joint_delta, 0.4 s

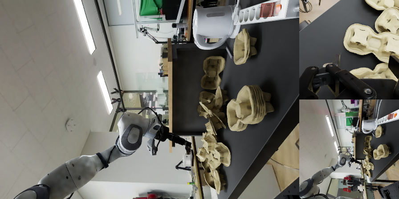R joints 10 1 -1 -137 36 130 25, 458 163 212, -10 45 -89, 68 68 27, 82. Camera -30 -588 298, 73 68 11, 7 9 -99

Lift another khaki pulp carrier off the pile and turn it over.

R407716494578741410306501
